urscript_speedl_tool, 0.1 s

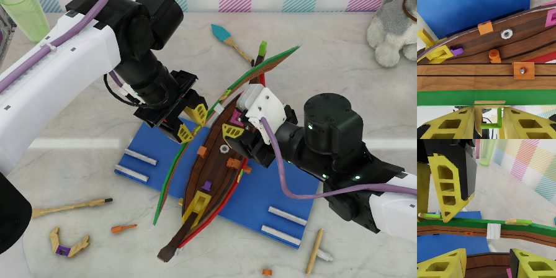R 33 528 312, -74 33 59, 57 -18 80, 35. L -39 530 297, 46 87 -19, 61 -16 77, 23. Camera 714, -2 89 46, 100 2 0

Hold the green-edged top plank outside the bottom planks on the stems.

speedl(in_tool([0.000, 0.003, 0.002, 0.01, -0.03, 0.00]), a=5) # right
rq_move(157) # right
speedl(in_tool([0.002, -0.001, -0.003, 0.00, 0.00, 0.00]), a=5) # left
rq_move(255) # left
